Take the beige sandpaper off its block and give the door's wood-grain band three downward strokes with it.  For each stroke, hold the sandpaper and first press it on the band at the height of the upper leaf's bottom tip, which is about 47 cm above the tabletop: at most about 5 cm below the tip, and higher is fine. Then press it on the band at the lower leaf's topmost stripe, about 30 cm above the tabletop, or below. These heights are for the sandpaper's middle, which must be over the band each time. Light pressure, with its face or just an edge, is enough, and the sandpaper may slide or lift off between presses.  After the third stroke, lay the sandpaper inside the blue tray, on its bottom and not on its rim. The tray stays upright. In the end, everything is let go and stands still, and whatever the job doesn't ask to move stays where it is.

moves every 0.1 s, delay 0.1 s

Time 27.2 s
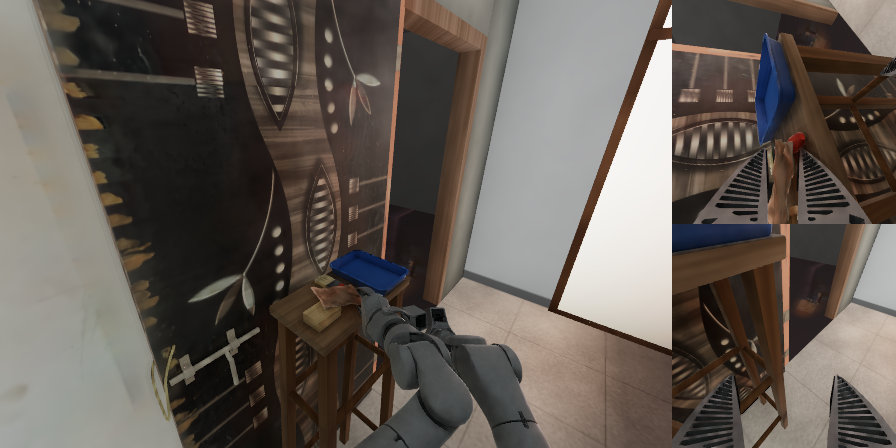C522 R565663415498564577600503500119e554607269 L519622415481532593509595469040e478594288 E500521

L497502500
L497502499
L498501499
hold
hold
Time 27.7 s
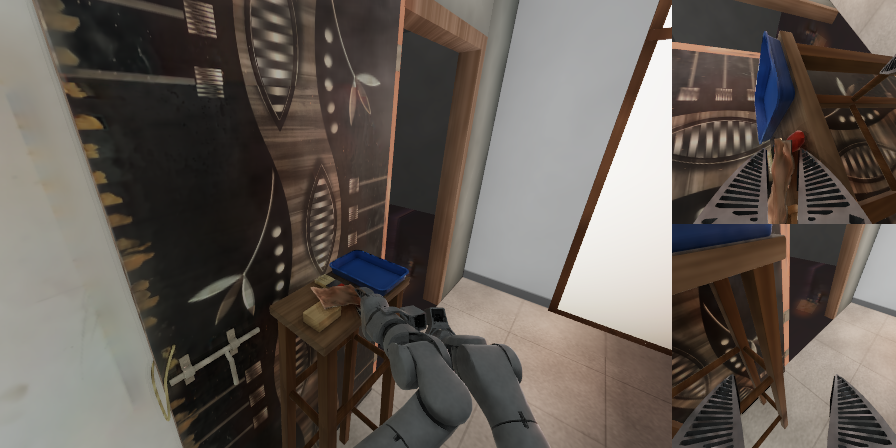C522 R565663415498564577600503500119e554607269 L518622415480533592509594469040e478594289 E500521

hold
hold
L499500500500500500467
L499500500500500500467
L500501500500500500485
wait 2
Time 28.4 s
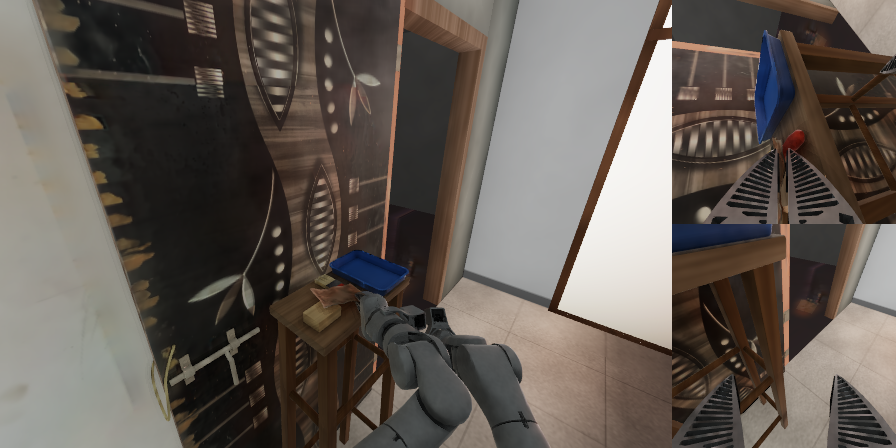C522 R565663415498564577600503500119e554607269 L518622415480533592509595469010e477594288 E500521

hold
L500489499507503502500
L500477498514505503500
L498479493515508503500
L496483489513509502500
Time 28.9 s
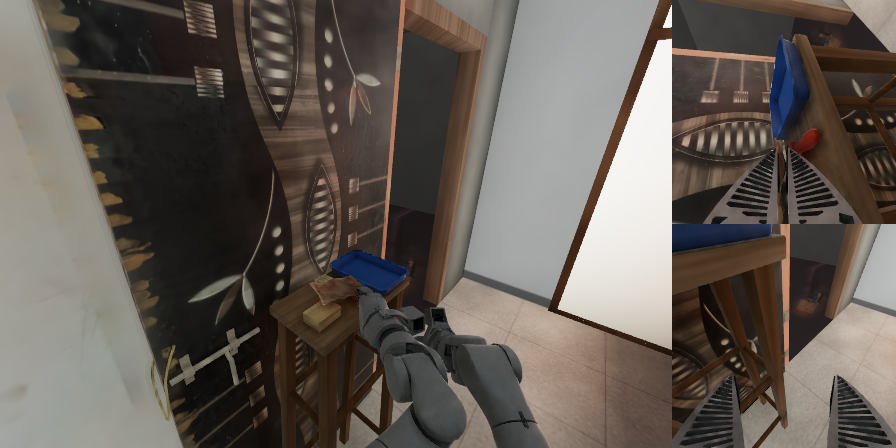C522 R565663415498564577600503500119e554607269 L518614415485518597506598483010e469599284 E500521

L490492483507513501500
L487499478502517501500
L483503475501519501500
L482504474501519501500
L482502473502519502500
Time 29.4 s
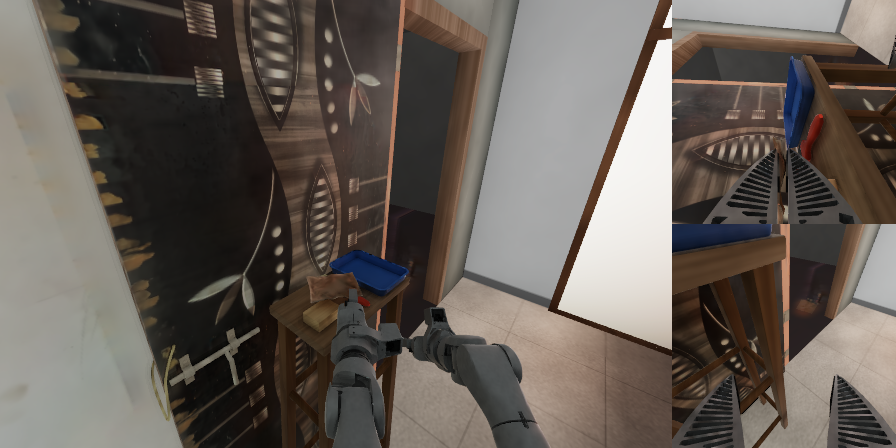C522 R565663415498564577600503500119e554607269 L511612405512511599503599489010e441605272 E500521

L484501472502519502500
L491502481501512502500
L493503483501512502500
L493502484501514500500
L493502484501512501500
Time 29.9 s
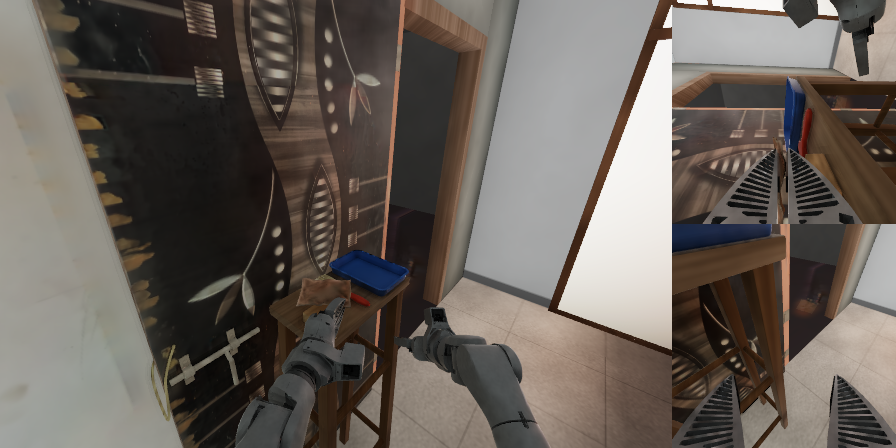C522 R565663415498564577600503500119e554607269 L504612397535508593501600491010e414599264 E500521

L498508488499507502500
L500510493498504502500
L500509495498502501500
L501507496
L501506497499502501500
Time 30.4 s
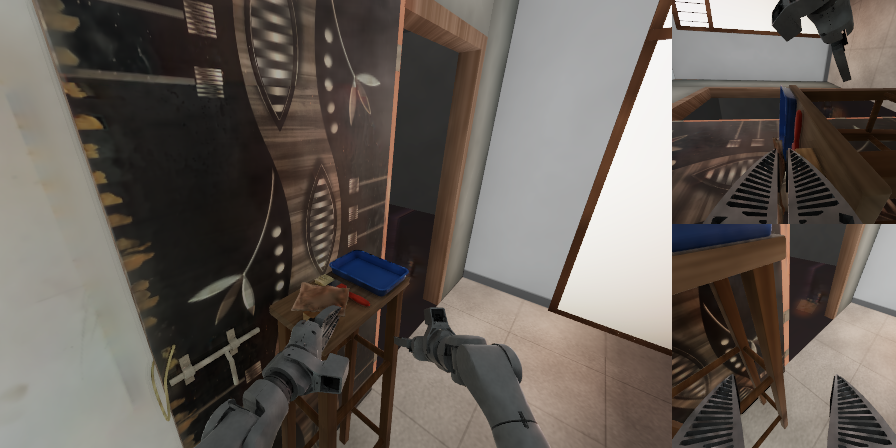C522 R565663415498564577600503500119e554607269 L503615393541511591498599489010e405593262 E500521

L501506497
L500505498499501501500
L501506498498501500500
L501506497
L501503498
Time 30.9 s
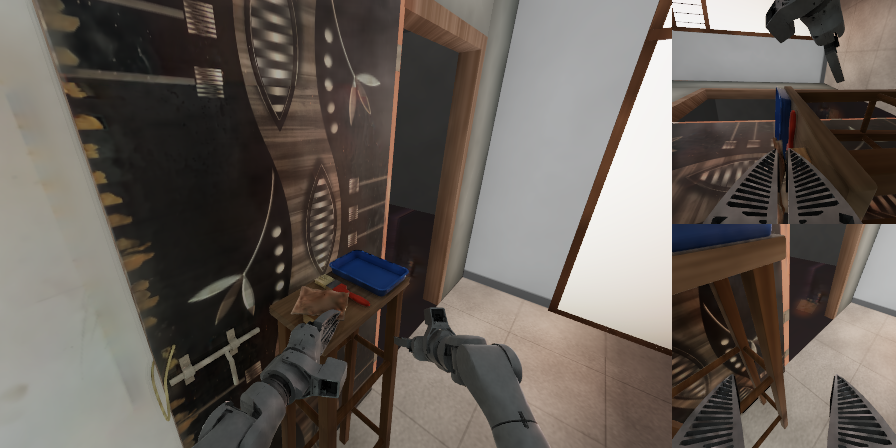C522 R565663415498564577600503500119e554607269 L503618392542513590497599487010e404593261 E500521

L502501498
L502500499
hold
hold
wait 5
L500501500500501501540
